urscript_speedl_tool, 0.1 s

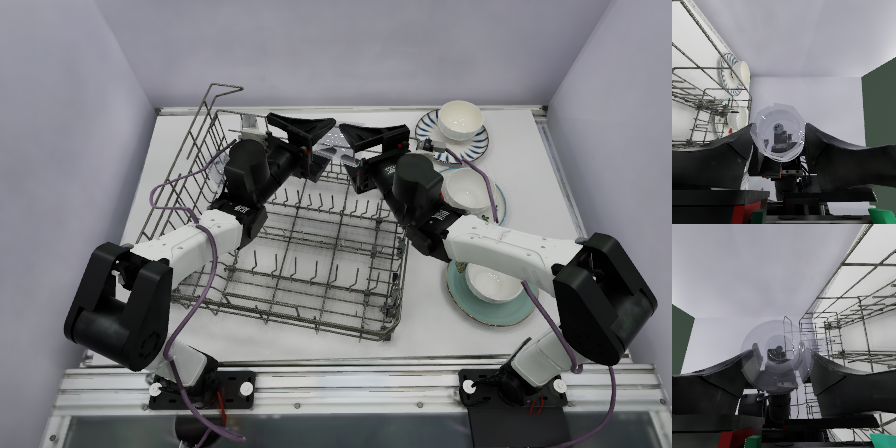R 24 579 512, -37 6 93, 5 100 -4, 81. L -17 580 528, 55 2 84, 0 -100 2, 73. Camera 856, 0 87 50, 100 0 0

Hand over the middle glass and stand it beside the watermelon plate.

speedl(in_tool([-0.002, 0.008, 0.000, -0.03, -0.03, -0.06]), a=5) # right
rq_move(96) # right
speedl(in_tool([-0.011, 0.007, 0.002, 0.00, -0.09, 0.00]), a=5) # left
rq_move(0) # left
